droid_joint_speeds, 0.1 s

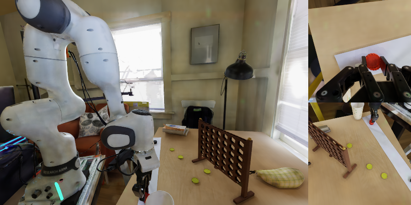R joints -32 10 11 -164 -19 172 29, 319 -92 36, -4 0 -100, 50 87 -2, 31. Camera 309 -522 492, 16 97 -19, 98 -17 -5

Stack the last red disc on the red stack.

[-0.01, 0.02, 0.01, 0.02, -0.02, 0.00, 0.02, 1.00]
